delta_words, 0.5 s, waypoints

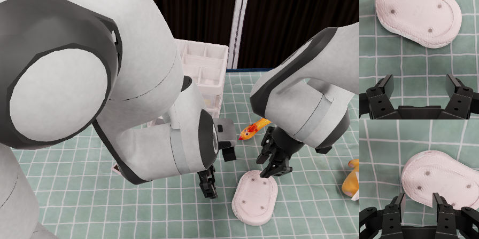R 226 718 521, -30 95 0, 8 3 -100, 36. L 86 716 471, 29 96 0, 2 -1 -100, 66. Camera 795, 1 72 69, 100 -1 0

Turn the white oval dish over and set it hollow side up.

R right 25 up 14 near 33 tipnear 1 cw 2 tipright 1 close 1 L right 20 down 16 near 1 tipaway 0 open 1
